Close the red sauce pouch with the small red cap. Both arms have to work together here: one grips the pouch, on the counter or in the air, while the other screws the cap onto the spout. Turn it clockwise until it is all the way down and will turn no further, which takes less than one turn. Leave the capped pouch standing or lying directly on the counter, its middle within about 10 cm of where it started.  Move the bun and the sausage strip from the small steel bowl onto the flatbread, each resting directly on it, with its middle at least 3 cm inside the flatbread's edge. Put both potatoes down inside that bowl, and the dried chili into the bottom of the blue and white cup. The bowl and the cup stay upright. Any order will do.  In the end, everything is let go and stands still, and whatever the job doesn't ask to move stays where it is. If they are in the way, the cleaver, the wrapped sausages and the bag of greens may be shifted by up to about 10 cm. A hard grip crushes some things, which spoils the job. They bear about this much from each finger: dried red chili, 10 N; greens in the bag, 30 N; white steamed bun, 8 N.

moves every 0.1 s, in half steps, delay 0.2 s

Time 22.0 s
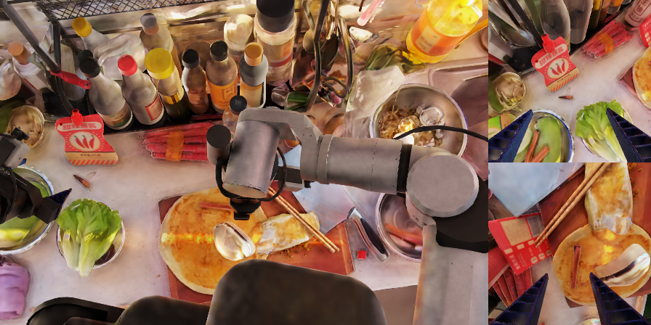C577 R503749293499600499505499400060e566655275 L412725296530584546584499445104e386669200

R547512536520478501500
R540510527514486500500
R537508523512486500500
R548508538518480502500
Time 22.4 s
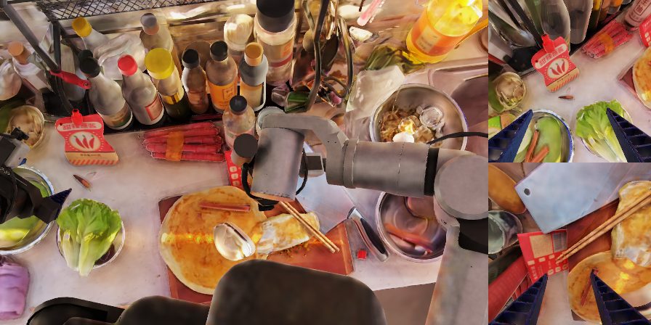C577 R511751298498600509515509402061e574653274 L412725296530584546584499445104e386669200

R542508527514486500500
R536508525514486502500
R544508539519480504500
R542508529512488500500
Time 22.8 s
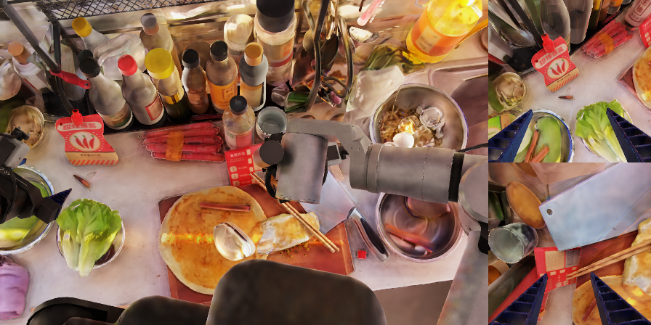C577 R518752306494598521527522406061e581653271 L412725296530584546584499445104e386669200

R538506527514488502500
R542504541521482505500
R542506529514488502500
R531506522512490502500
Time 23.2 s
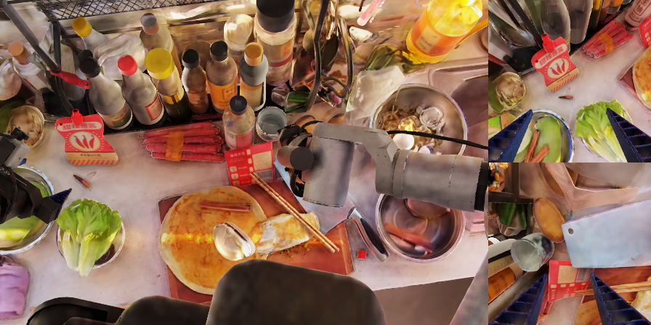C577 R527752314489594533537535414061e589653268 L412725296530584546584499445104e386669200

R528504527512488502500
R534504526510490503500
R525502523510492503500
R520504513506496501500
